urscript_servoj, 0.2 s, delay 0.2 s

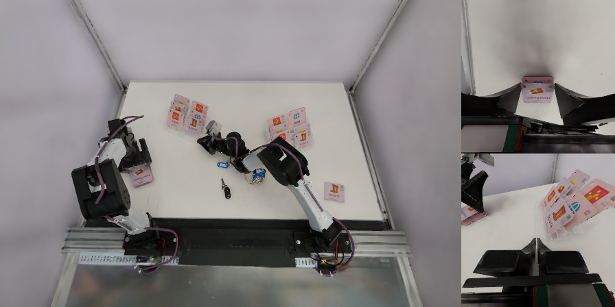R joints 44 140 76 61 -19 -1, 406 161 39, 45 89 -5, 89 -45 2, 0. L joints 18 89 53 -32 -2 -5, 280 404 35, 28 13 -95, 41 -91 0, 78. Camera -179 11 941, 50 2 -87, 2 -100 -1
servoj([0.7608, 2.4447, 1.3260, 1.0690, -0.3351, -0.0167]) # right
rq_move(255) # right
servoj([0.3133, 1.5593, 0.9232, -0.5634, -0.0428, -0.0895]) # left
rq_move(36) # left

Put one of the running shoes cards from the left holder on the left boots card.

servoj([0.7668, 2.4591, 1.3287, 1.0306, -0.3381, -0.0193]) # right
servoj([0.3175, 1.5628, 0.9316, -0.5730, -0.0334, -0.0883]) # left
rq_move(0) # left
